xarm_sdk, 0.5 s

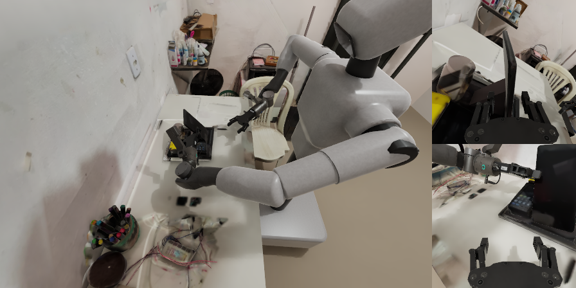R 339 -134 95, 72 66 -24, 64 -75 -13, 72. L 541 -74 115, 8 -99 -12, -85 -13 51, 44. Camera 390 522 721, 4 -65 -76, -100 -7 0
right.set_servo_cartesian([338.6, -134.1, 94.7, -150.7, -74.1, 12.3])
right.set_gripper_position(844)
left.set_servo_cartesian([541.1, -74.3, 114.6, 103.5, -58.1, -6.8])
left.set_gripper_position(512)

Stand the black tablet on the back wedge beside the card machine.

right.set_servo_cartesian([338.6, -134.2, 94.5, -150.8, -74.2, 12.4])
right.set_gripper_position(848)
left.set_servo_cartesian([538.4, -50.6, 119.0, 104.5, -58.3, -7.7])
left.set_gripper_position(848)
